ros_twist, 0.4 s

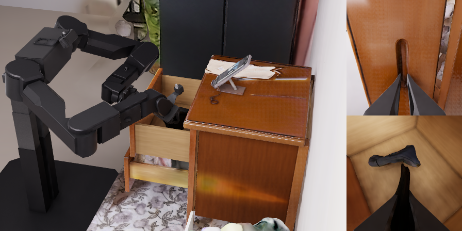R 631 -50 360, 33 51 -79, 84 -55 0, 16. L 495 25 355, 97 -21 -14, -13 4 -99, 14. Base. Camera 1025 -1737 1509, -19 81 -55, 97 23 0

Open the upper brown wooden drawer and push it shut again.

right_twist: {linear: {x: 0.000, y: 0.003, z: -0.003}, angular: {x: 0.00, y: 0.00, z: 0.01}}
right_gripper: {position: 0.045}
left_twist: {linear: {x: 0.000, y: 0.002, z: -0.001}, angular: {x: 0.00, y: 0.00, z: 0.01}}
left_gripper: {position: 0.026}
cmd_vel: {linear: {x: 0.000, y: 0.000}, angular: {z: 0.000}}
